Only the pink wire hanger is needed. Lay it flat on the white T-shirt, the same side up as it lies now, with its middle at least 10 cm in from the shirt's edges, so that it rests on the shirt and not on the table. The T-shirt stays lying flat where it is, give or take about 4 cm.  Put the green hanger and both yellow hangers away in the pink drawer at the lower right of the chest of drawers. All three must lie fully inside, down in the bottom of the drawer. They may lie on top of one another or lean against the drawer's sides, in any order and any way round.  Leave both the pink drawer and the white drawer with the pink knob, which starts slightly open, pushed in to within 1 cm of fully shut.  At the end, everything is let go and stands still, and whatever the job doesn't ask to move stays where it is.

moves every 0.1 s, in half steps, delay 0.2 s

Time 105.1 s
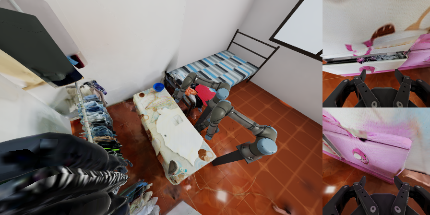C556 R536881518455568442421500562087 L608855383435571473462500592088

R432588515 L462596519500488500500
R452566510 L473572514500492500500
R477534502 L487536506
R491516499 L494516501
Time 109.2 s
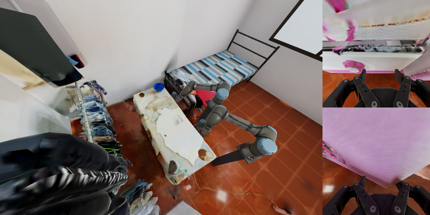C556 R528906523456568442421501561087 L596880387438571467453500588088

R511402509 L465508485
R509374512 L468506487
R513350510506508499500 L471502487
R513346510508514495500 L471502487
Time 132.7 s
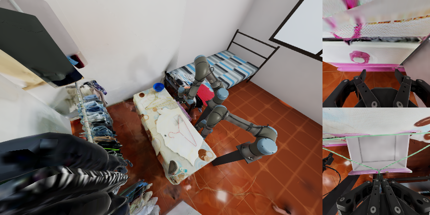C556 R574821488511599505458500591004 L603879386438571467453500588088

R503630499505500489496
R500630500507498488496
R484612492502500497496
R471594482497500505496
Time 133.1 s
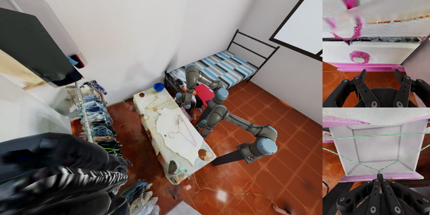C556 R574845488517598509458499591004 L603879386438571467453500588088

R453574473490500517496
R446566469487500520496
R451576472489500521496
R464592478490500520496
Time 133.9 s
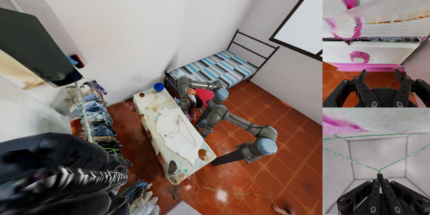C556 R561878481500600500458500591004 L603879386438571467453500588088

R499634497
R501634498
R501614498
R501594498
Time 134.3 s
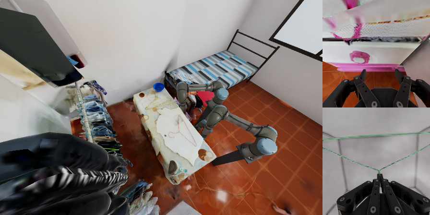C556 R559901480497600499458500591004 L603879386438571467453500588088

R504566498
R506554499
R506542499
R504542500
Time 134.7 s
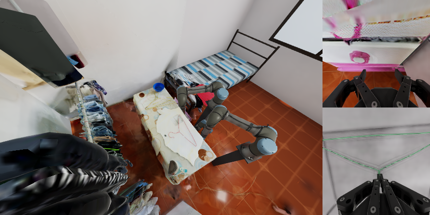C556 R559917480497600499458500591004 L603879386438571467453500588088

R504528500500500500520
R504516500500500500520
R504504500500500500520
R504504500499500497509
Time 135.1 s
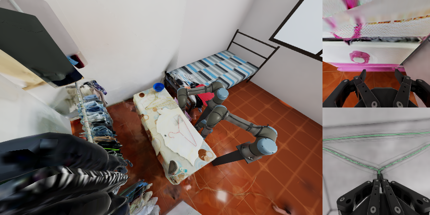C556 R559923480497600499458500591010 L603879386438571467453500588088

R504504500
R504502500
hold
hold
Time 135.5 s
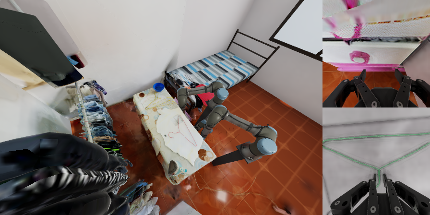C556 R559923480498600499458500591024 L603879386438571467453500588088

hold
hold
R500474500
R500448500
R505416503
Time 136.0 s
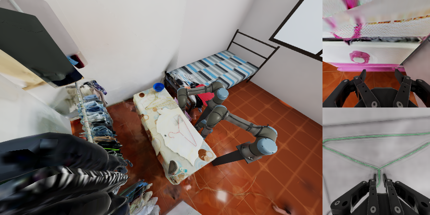C556 R560923480498600499458501591024 L603879386438571467453500588088

R507404507
R515376509
R519360512
R522348514
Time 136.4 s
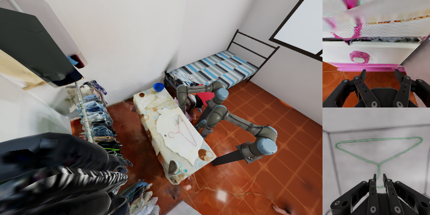C556 R561908481498600499458501591024 L603879386438571467453500588088

R519350514
R518348513
R519348512
R516348512
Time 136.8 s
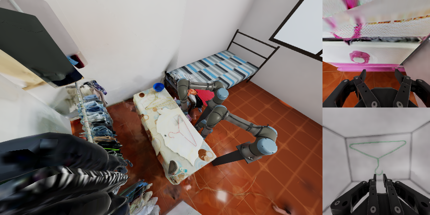C556 R565882483498600499458501591024 L603879386438571467453500588088

R513348513
R509348512502488501500
R507346511502476501500
R503346511500466500500
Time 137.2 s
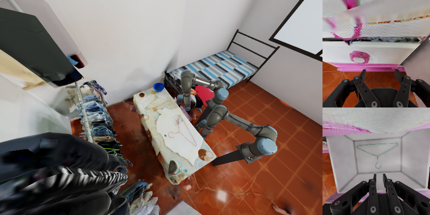C556 R568854485498600499457501590024 L603879386438571467453500588088

R498346511500468500500
R496348510500468500500
R495348509502468501500
R495348511500468500500
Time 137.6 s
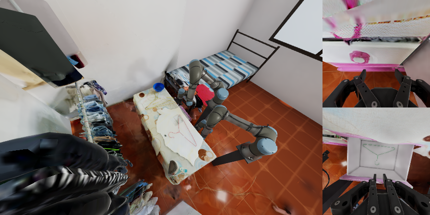C556 R568826487498600499441500581024 L603879386438571467453500588088

R495346511500468500500
R495346511500468500500
R495346509502468501500
R494348510502468501500
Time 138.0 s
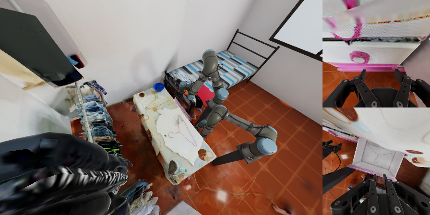C556 R567798489499600498426500567024 L603879386438571467453500588088

R494348510500468500500
R489348510500466500500
R484348507500466500500
R460354501502462501500
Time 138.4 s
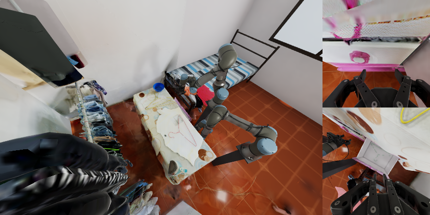C556 R566770491499600499413500550024 L603879386438571467453500588088

R439362495502458501500
R403394482502452501500
R382418474500450500500
R360460468501452498500
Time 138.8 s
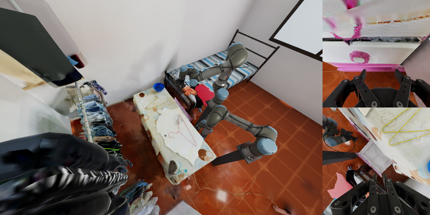C556 R558744491499600499404499527024 L603879386438571467453500588088

R357482466501456498500
R353506464501460498500
R354512462500462500500
R354516462500462500500
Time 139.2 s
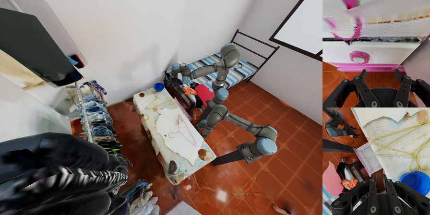C556 R533736485500600499400500498024 L603879386438571467453500588088

R354516462500462500500
R354516462501462498500
R354518462501462498500
R379546468501468498500
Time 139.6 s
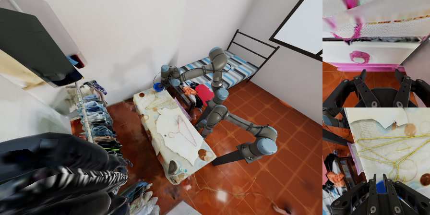C556 R506738478500600499404499474024 L603879386438571467453500588088

R404574473500476500500
R450586486500488500500
R478574494
R500542500
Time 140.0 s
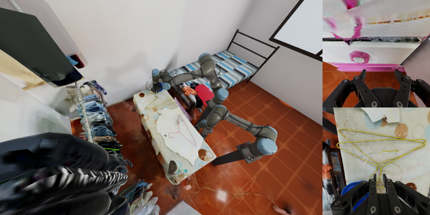C556 R485747473500600500410500456024 L603879386438571467453500588088

R503520499
R500504500
hold
R502518501
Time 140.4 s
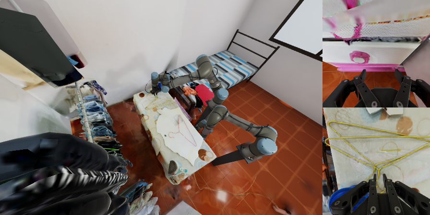C556 R484754472500600500411500455024 L603879386438571467453500588088

R503534502
R503542502
R502538501
R502524501
R502516501
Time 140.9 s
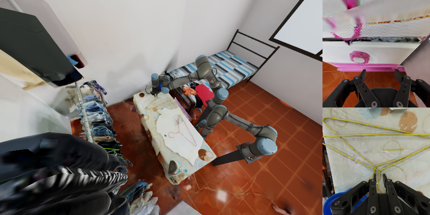C556 R484759473500600500411500455024 L603879386438571467453500588088

R502510501
R500510500
R502508501500502500476
R502504501500502500476
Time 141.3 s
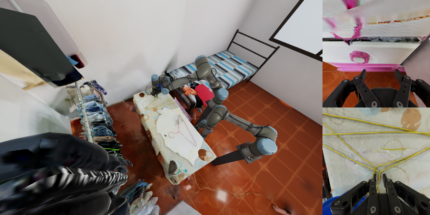C556 R484761473500600500411500455024 L603879386438571467453500588088

R502502501500500500476
R500500500500500500492
R500498500500500500495
R500496500500500500495
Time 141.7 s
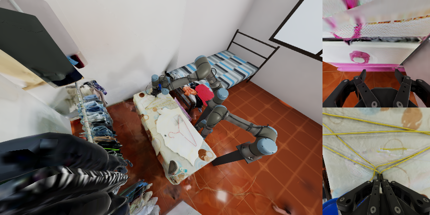C556 R484762473500600500410500456005 L603879386438571467453500588088

R500488500500500500495
R500480500
R497462498
R494450494
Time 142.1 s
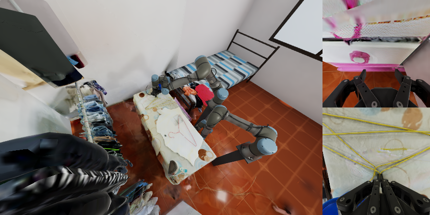C556 R485761473500600500410500456004 L603879386438571467453500588088

R487436480
R481430467
R484412473
R491398488
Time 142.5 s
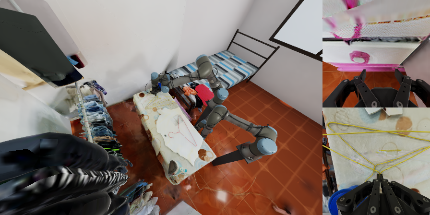C556 R483753471500600500410500456004 L603879386438571467453500588088

R498426499
R498466499
hold
hold
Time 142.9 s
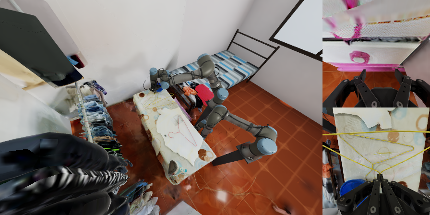C556 R482739469500600500410500456004 L603879386438571467453500588088

R526500507500512500495
R554500512500524500495
R597502522500544500495
R619500529500556500495
R637500533500564500495
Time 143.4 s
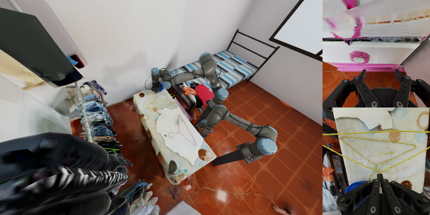C556 R488739470500600500406500465004 L603879386438571467453500588088

R640498532500564500495
R643500532500566500495
R642500533500566500495
R642500533500566500495
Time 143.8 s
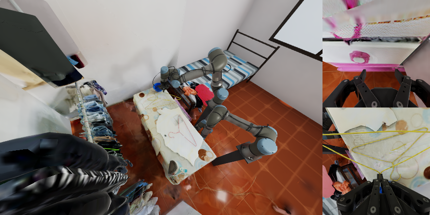C556 R512739475500600500400500503004 L603879386438571467453500588088

R640500532500564500495
R640500532500566500495
R640500532500566500495
R642502533500566500495
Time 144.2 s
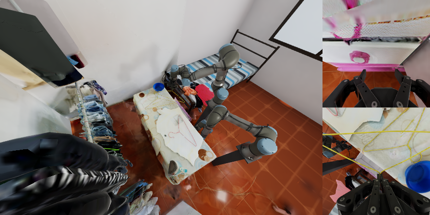C556 R538739481500600500410500544004 L603879386438571467453500588088

R643504532500566500495
R630534529500564500495
R616560525501562498495
R572604516502538497495
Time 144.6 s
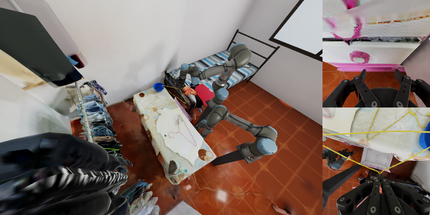C556 R564739487500600500436500577004 L603879386438571467453500588088

R540626508503516495495
R509646501504500493495
R502648497504500493495
R495648497504500493495
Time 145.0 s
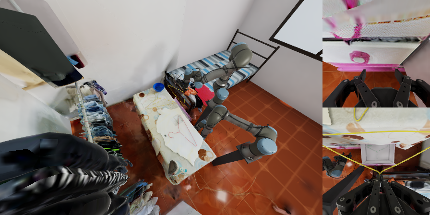C556 R577758490502600501454500589004 L603879386438571467453500588088

R498648496502500492495
R498646496502500492495
R498646496502500492495
R497646498504498493495
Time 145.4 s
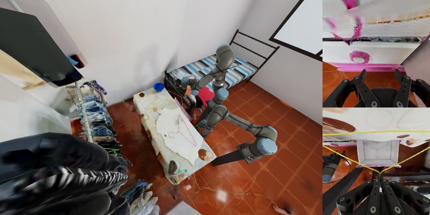C556 R576784489506600503454500589004 L603879386438571467453500588088

R495646497504500493495
R497640498504500493495
R498634496504500490495
R500630500505500489495
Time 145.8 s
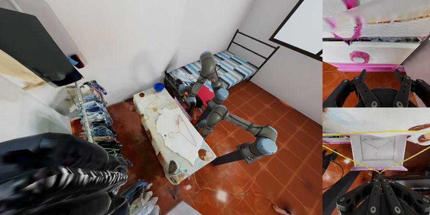C556 R575811489510599506454500589004 L603879386438571467453500588088

R499630497506500487495
R500630500506500490495
R499630497506500490495
R493622496504500493495
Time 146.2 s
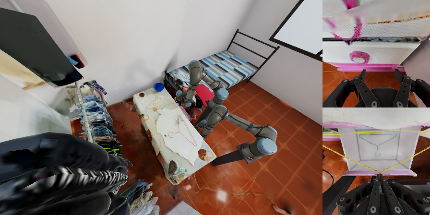C556 R574835488517598509454500589004 L603879386438571467453500588088

R483612490
R465592481494500510495
R453578473490500520495
R455578474487500525495
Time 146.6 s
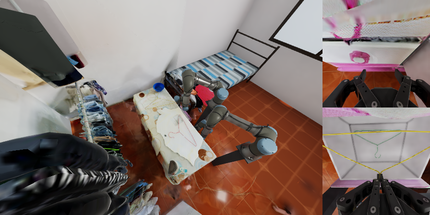C556 R572856487520597511454500589004 L603879386438571467453500588088

R464588478489500521495
R481606486488500519495
R489616491491500515495
R497628498495500509495
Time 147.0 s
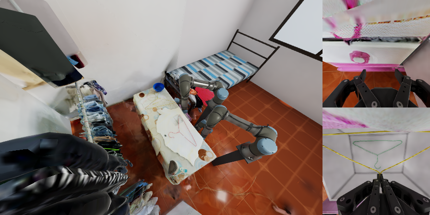C556 R564871483506600503454500589004 L603879386438571467453500588088

R498630499
R501634498
R504634498
R504618498
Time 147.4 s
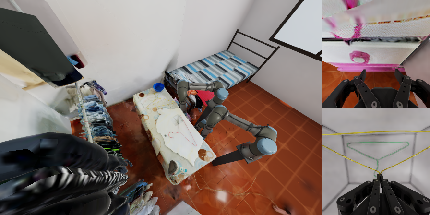C556 R562894482500600500454500589004 L603879386438571467453500588088

R503598499
R504568500
R504552500
R506542499
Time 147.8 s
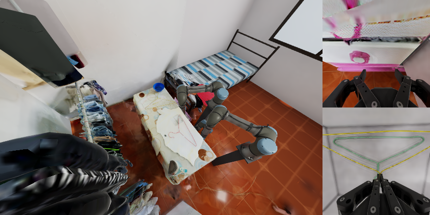C556 R562914482500600500454500589004 L603879386438571467453500588088

R504542500
R506528499500500500520
R504514500500500500520
R504504500500500500520
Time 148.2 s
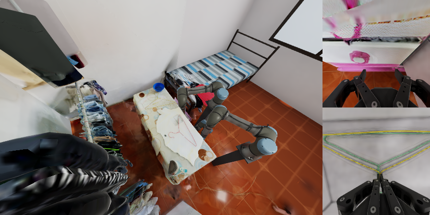C556 R562921482500600500454500589004 L603879386438571467453500588088

R504504500498500499509
R504504500
R504502500
R504502500
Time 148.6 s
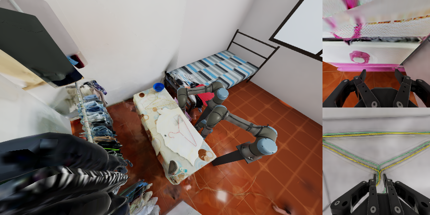C556 R562922482500600500454500589024 L603879386438571467453500588088

hold
hold
hold
hold
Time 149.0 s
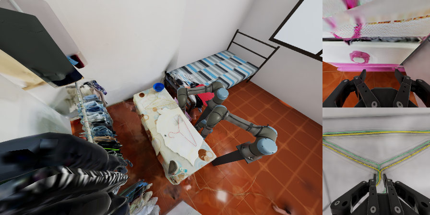C556 R562922482500600500454501589024 L603879386438571467453500588088

R500474500
R500448500
R502412501
R502396504
R507368507
R511354509
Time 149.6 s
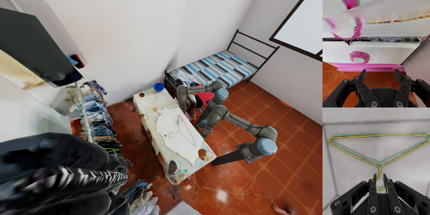C556 R563912482501600500454501589024 L603879386438571467453500588088

R511342509
R513342510
R510340511
R510342511
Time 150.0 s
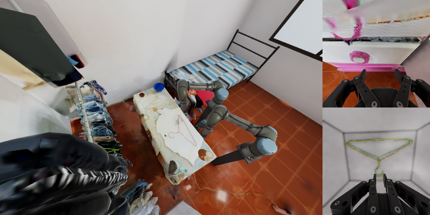C556 R566886483501600500454501589024 L603879386438571467453500588088

R508342510500496500500
R506342509500494500500
R501342510502484501500
R499342509502478501500
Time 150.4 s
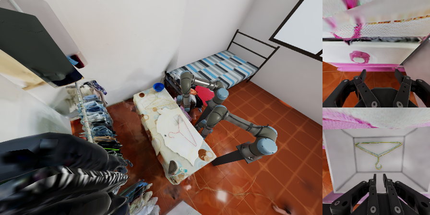C556 R568858485501600499453501588024 L603879386438571467453500588088

R496342510500472500500
R495342509499474502500
R494340510499472502500
R494340510499472502500
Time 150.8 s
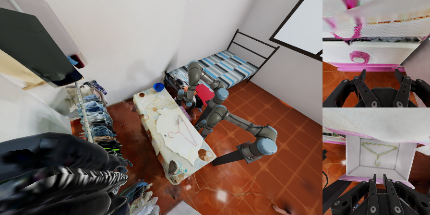C556 R569829487501600500441501581024 L603879386438571467453500588088

R494340510500472500500
R494342510500474500500
R495342509502474501500
R492342509502472501500
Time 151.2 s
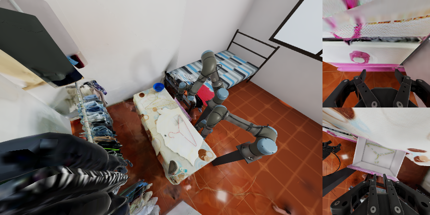C556 R568800488501600499428501569024 L603879386438571467453500588088

R492342509501472503500
R490340508499472502500
R480342506499472502500
R468344502500468500500
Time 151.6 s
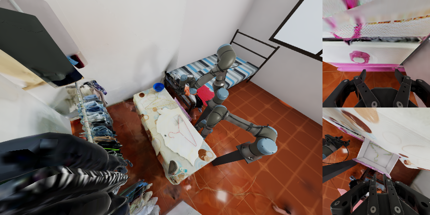C556 R567772490501600500417500556024 L603879386438571467453500588088

R434364492500462500500
R409380484500458500500
R374422472500456500500
R363450467500458500500
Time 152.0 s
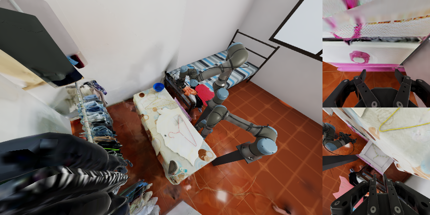C556 R559745490501600500407501537024 L603879386438571467453500588088

R351488460500460500500
R351502460500464500500
R349516459500466500500
R351516460500466500500
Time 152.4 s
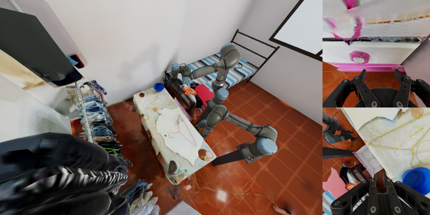C556 R533737484500600500401500511024 L603879386438571467453500588088

R351518460500464500500
R351518460500464500500
R374546464500470500500
R397572472500478500500
